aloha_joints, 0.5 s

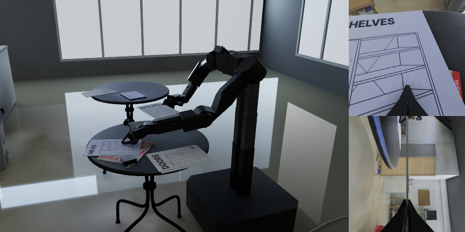R joints 19 65 33 -74 18 -56 -36, 300 -446 59, 84 55 0, 0 0 100, 2. L joints 46 9 -3 34 -6 -17 -24, 686 11 19, 74 -38 -56, -45 -89 1, 0. Camera 983 1690 791, -32 -88 -34, -94 34 0
[0.800, 0.162, -0.060, 0.586, -0.108, -0.295, -0.417, 0.00, 0.326, 1.134, 0.584, -1.285, 0.319, -0.970, -0.627, 0.02]

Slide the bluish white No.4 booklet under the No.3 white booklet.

[0.803, 0.147, -0.059, 0.577, -0.116, -0.293, -0.423, 0.00, 0.326, 1.134, 0.584, -1.285, 0.319, -0.970, -0.627, 0.00]
